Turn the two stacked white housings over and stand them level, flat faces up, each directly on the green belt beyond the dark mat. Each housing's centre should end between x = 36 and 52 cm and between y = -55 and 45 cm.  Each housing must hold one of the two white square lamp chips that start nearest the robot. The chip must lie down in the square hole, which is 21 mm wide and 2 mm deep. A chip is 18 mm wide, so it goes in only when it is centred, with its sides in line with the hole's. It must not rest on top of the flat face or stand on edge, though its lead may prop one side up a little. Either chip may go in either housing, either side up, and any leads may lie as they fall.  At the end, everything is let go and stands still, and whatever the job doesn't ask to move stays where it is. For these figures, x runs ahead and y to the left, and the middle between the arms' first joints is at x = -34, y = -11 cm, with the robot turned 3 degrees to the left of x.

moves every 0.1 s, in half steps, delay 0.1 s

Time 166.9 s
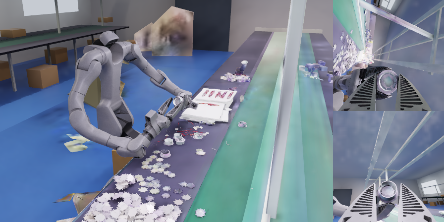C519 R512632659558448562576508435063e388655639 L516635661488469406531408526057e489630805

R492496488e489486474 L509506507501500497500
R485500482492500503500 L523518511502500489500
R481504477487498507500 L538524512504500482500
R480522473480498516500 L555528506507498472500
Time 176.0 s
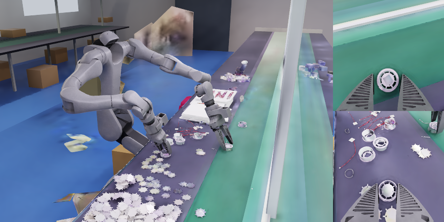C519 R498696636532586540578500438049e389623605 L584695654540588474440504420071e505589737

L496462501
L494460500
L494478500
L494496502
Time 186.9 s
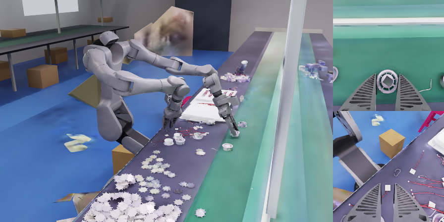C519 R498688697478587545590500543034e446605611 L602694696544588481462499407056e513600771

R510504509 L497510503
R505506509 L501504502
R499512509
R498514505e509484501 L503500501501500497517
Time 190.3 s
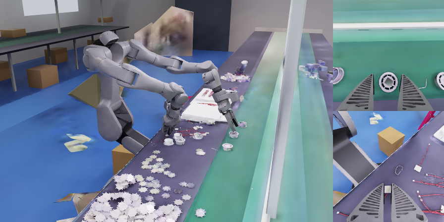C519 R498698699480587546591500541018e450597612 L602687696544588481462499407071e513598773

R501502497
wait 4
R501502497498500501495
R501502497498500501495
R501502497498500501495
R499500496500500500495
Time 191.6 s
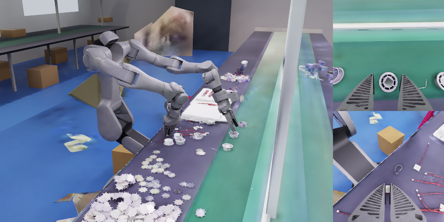C519 R499698699480587545591499541012e450597612 L602687696544588481462499407071e513598773

R498488501500500500508
R498476501
R503452501
R503432503
R505452502
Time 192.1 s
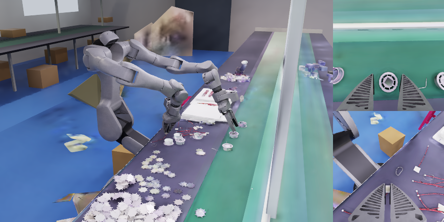C519 R497691698479587545591500541012e450595611 L602687696544588481462499407071e513598773

R507480502
R503494503
R503494503
R503494503
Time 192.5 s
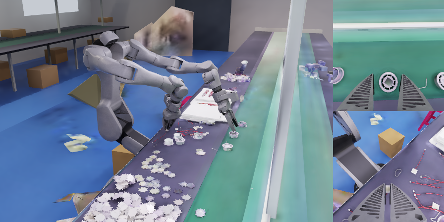C519 R498689698480587545591500541012e449592610 L602687696544588481462499407071e513598773

R503494503
R503496503
R501498504
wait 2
R506492498500506500500 L492498503499502496495
R511488496500510500500 L486498503495506493495
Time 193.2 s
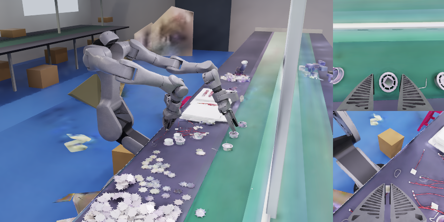C519 R498689698480587545591500540012e449592610 L602687696545587481462499408070e513599775

R523474488500522500500 L470504511489514487492
R533462484500532500500 L457504517483518483492
R544458476497540499500 L445508530479524478492
R551460471497546499500 L437512533479526476492
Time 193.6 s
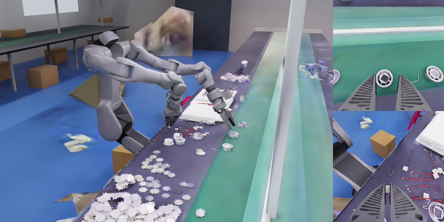C519 R504682696490587548598500520012e446589607 L594684696551578463449493414056e506608795

R558470467500548500500 L429514538481528477492
R561482463500546500500 L422512536484530478492
R565494462498546501500 L414510539491534480492
R565500462498546501500 L407510542500538481492
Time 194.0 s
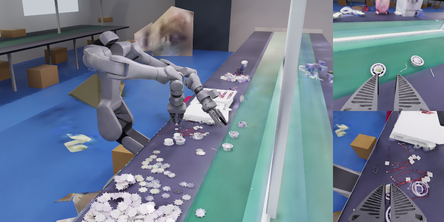C519 R515677691504587549600500491012e442587604 L582684700552565444433492427045e494609816

R564504460498548501500e496522499 L402506541507540485492
R563508461500548500500e499528503 L400504540512540487495
R556516461501546502500 L403500537518540491500
R558512460499546503500 L405500536521540495500e470448530
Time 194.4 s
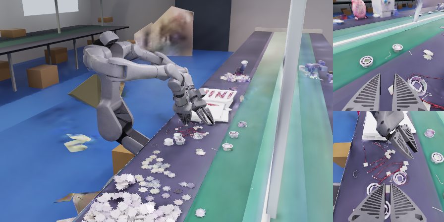C519 R531676683523587544589499455012e443590605 L560684706539563433413503452034e484598830

R561510462499546503500 L410498534523540498500e476460521
R559512464499546503500 L402514535527538503500
R561512463499546503500e523540524 L406508533527538505500
R560512466499546503500e527540529 L416496527525538504500
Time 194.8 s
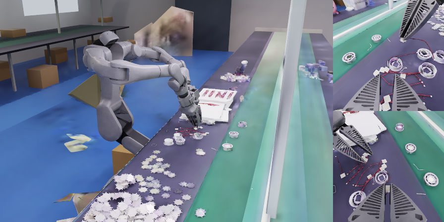C519 R546674675537586534569498428012e446594608 L541684712520575436403507479034e481591833

R552524467499546504500 L421494528524538507500
R556518467501544502500 L422494525524538508500e512514492
R561512468501544502500 L435494519520532508500e513524489
R561512468501546502500 L434502513516526509500
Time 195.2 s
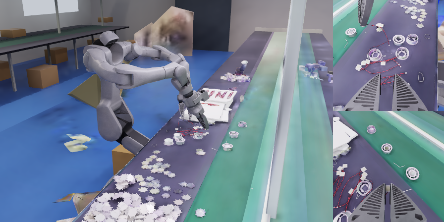C519 R556676669544587522546499411012e451599613 L528683718502584446400504502034e482589832

R565508468500546500500 L452508508510516505500
R565508468500546500500 L472506506506510500500
R566508470501544502500 L481516507504506501500
R565510473501544502500 L485518505e492520503
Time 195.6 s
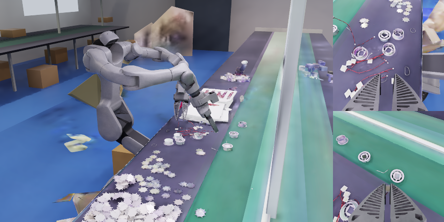C519 R571677660549587505511500401012e459602622 L518685720493587452401499513034e484591831

R558522477500534500500 L486518503e487522505
R553538481500526500500 L476528504
R539556484500516500500 L479526505
R528564490500508500500 L489520504
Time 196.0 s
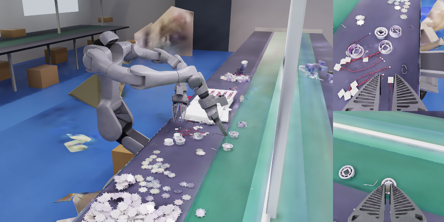C519 R582682655549587495491500400012e465604632 L516688721493588452401499513034e482594832

R513558495 L489518504
R506548498 L488518502e485522505
R502532499 L489516500e487528505
R500522500 L481524500
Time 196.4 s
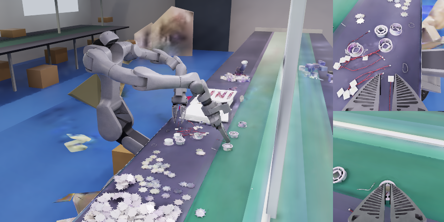C519 R584690654549587495490500401012e466607637 L516690721494588452401500513034e481595832

R498514501 L490518501
R497510499 L498514501
R497508499 L500514500e492522501
R497508499 L502514499e490526501
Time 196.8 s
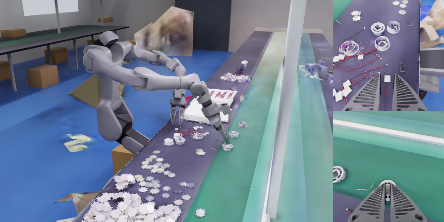C519 R584691654549587495490500401012e466607637 L515693721493588452401500514034e480598832

R497508497 L494514500
R497508497 L496510501
R499504498 L503504503
L503504503
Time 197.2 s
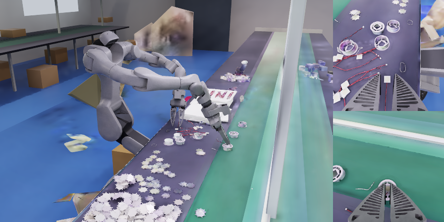C519 R584692654549587495490500401012e466607637 L514695721492587452401499514034e480601832

L503502501
hold
hold
hold
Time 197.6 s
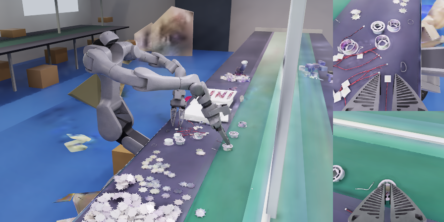C519 R584692654549587495490500401012e466608637 L514695721493588452401499514034e480601832

hold
R498504501
R499508503
R499508503
R498504501
R500502500
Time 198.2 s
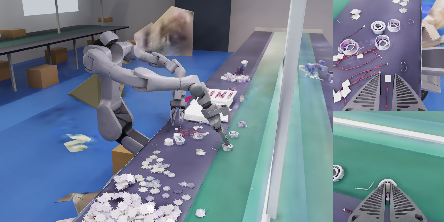C519 R584693655549587495490500401012e466608638 L514695721493588452401499514034e480601832

hold
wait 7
R500500500500500500514 L498508494499502498495
R500500500500500500512 L497516486499504498495
R500500500500500500507 L497516486498504501492
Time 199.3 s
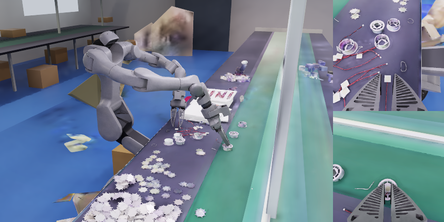C519 R584693654549587495490500401022e466608638 L513697720492588453401500515029e480602832

L504510492498500501492
L506508504500500500492
L505508509e491512503
L503506509e489514504
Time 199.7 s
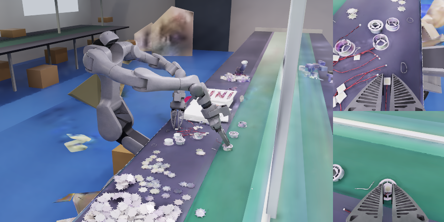C519 R584693654549587495490500401022e466608638 L514698720492588452401500516019e480604831

L498506505
L498506505
L501504504
L501504504
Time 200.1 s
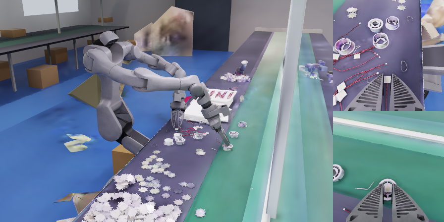C519 R584693654549587495490500401022e466608638 L514698720492587452401500516018e479605831

L501504504
L501504504
L501504504
L501502504
L501504504
L501504504500498500495
L501502504500498500495
L499504503500498500495
L499502503501498502495
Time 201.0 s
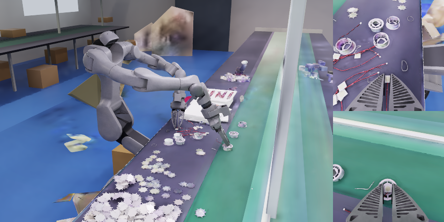C519 R584693654549587495490500401022e466608638 L514699720492587452401500516013e479605831

L499502503501500502495
hold
hold
hold
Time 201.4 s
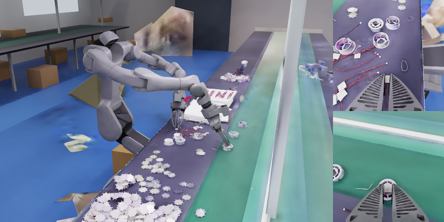C519 R584693654549587495490500401022e466608638 L514699721492587452401500516012e479605832

R500492500500500500512 L499490503500498500508
R500484500500500500512 L499478503
R500464500500500500507 L498456501
R502444499 L497438499
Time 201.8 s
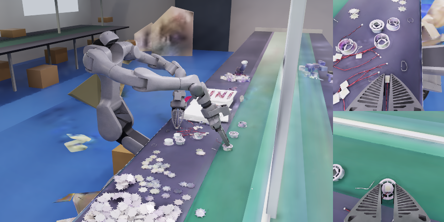C519 R583691655549587495490500401033e466607637 L514695721492587452401500515012e479604832

R502458499 L499456498e502494499
R502480499 L499482498e501504497
R500494500 L499498498
R500494500
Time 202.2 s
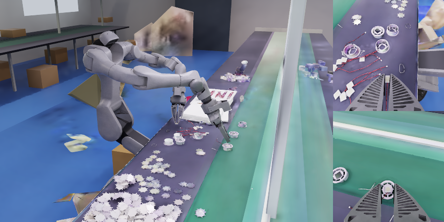C519 R583687654549587494490499401033e466605636 L514689721492587452401500515012e479602832

R500494500
R502496499
hold
hold
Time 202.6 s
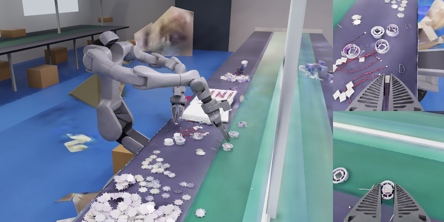C519 R584686654549587494490499401033e466605636 L514689721492587452401500515012e479602832

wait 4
R495496498 L508492497502498499500
R489492493 L516482497503496501500
R475482483 L536464487503488501500
R465476474 L557450482504482501500
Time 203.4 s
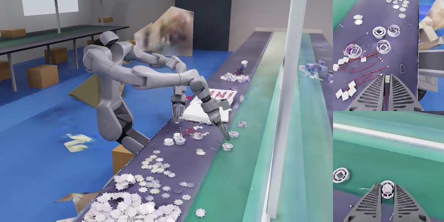C519 R582684654549587495490500400033e465605633 L516687720493588453401499513012e482603830

R454472467 L582448473506478500500
R449468463 L603450468506474498500
R451470462 L620462462505472496500e572478434
R456474465 L623476459506472498500e573456430
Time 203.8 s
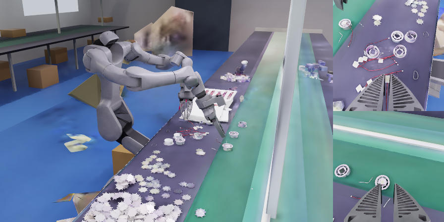C519 R573676648549587495490500400033e459603623 L533680716500591458400497494012e494601819

R468482475 L628480459506472498500
R479490482e481476471 L639472461505472496500
R490496491e491474480 L637474460505472496500
R504488492 L629480457506472498500
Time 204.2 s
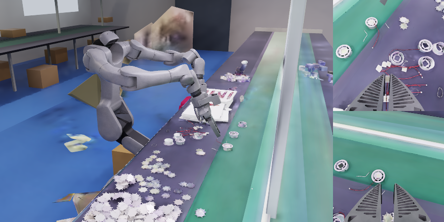C519 R568674645548587495490500400033e455601618 L557680709507593464403497475012e507591803

R503494497 L624482456506474500500
R497502499 L622484455504474501500
R497504499 L617490452504474499500
Re497478492 L609498453502476499500
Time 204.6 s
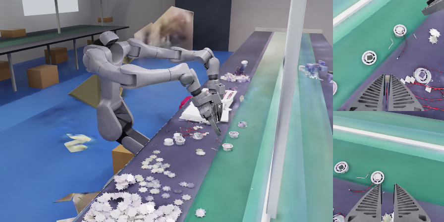C519 R569673645549587495490500401033e455599616 L582679703513595471410499456012e514583783

Re499474490 L589516458494482496500
R508486497 L578528464486488490500
L554552479483492487500
R497506499 L533566491481496488500
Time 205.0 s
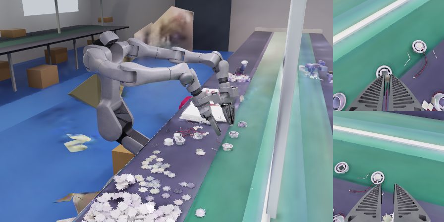C519 R569673645549587495490500401033e455597616 L599683696522591465415501447012e515584771

R496506499 L509564497485500495500e496548542
Re500478494 L501554504492500496500e496530525
Re500476494 L504526501
R508488499 L500516500
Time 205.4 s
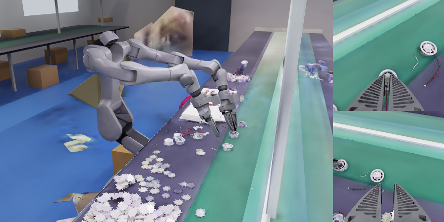C519 R569674645549587495490500401033e454595615 L600692696526588460415501447012e514591776

L497508497
R497504499 L497506499
L497504499
L499504496
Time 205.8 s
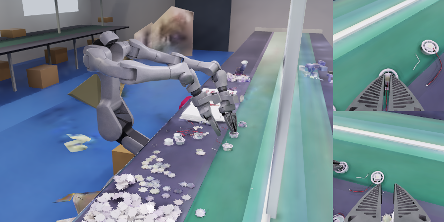C519 R569673645549587495490500401033e455594615 L600693696526588459415501447012e514592776

L499504496
hold
hold
hold
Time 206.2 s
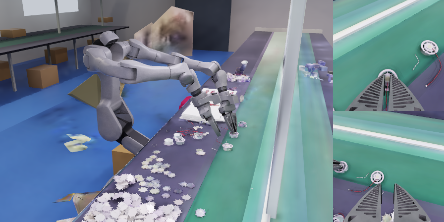C519 R569674644549587495490500401033e455594615 L600693696526588459415500447012e514592776

hold
hold
hold
L497500499
L497502499
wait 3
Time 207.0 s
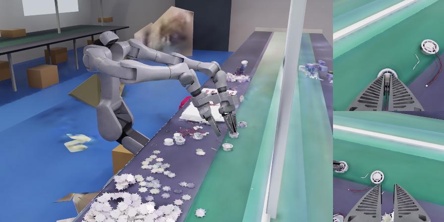C519 R569674644549587495490500401033e455594615 L600694696525588459415500447012e514592776

hold
hold
hold
hold
hold
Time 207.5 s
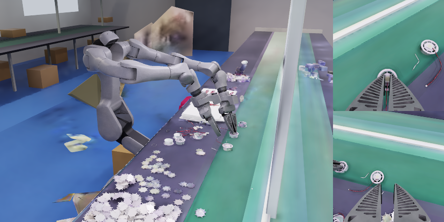C519 R569674644549587495490500401033e455594615 L600693696526588459415500447012e514592776

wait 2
L500500500500500500514
L500500500500500500511
L500500500500500500506
hold
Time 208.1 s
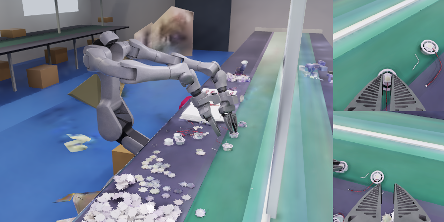C519 R569674644549587495490500401033e455594615 L600693696525588459415500447022e514592776

hold
hold
L498488501500500500509
L498476501500500500509
L493450511500500500526
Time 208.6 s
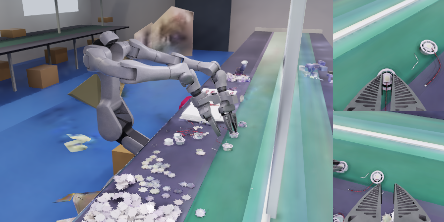C519 R569674644549587495490500401033e455594615 L599692696525588459415500447029e514591778

L488426519500500500522
L490430525499500498512
L489446523
L493472515
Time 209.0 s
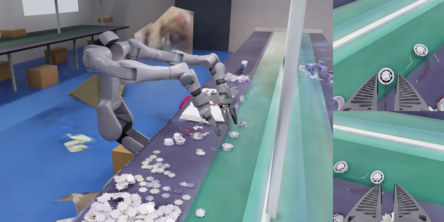C519 R569674644549587495490500401033e455594615 L596679699525587458415500447049e514589784

L498492507
hold
hold
hold
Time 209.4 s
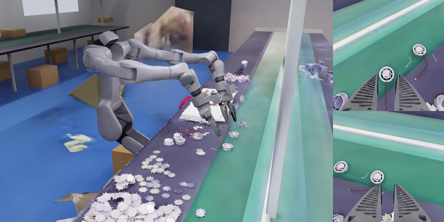C519 R569674644549587495490500401033e455594615 L596678700525587459415500447049e514588786

hold
hold
hold
hold
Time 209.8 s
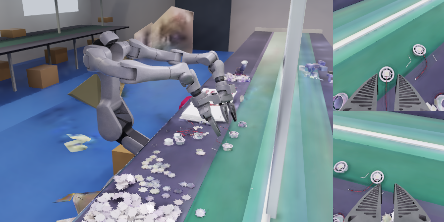C519 R569674644549587495490500401033e455594615 L596678700525587459415500447049e514588786

hold
hold
hold
hold
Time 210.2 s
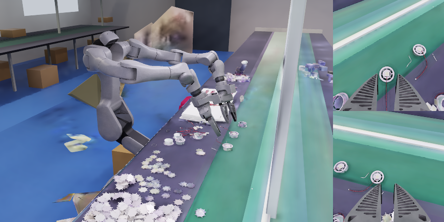C519 R569674644549587495490500401033e455594615 L596678700526587459415500447049e514588786

hold
hold
hold
hold
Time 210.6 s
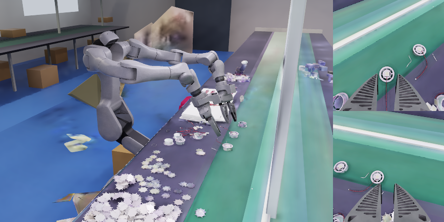C519 R569674644549587495490500401033e455594615 L596678700526587459415500447049e514588786

done
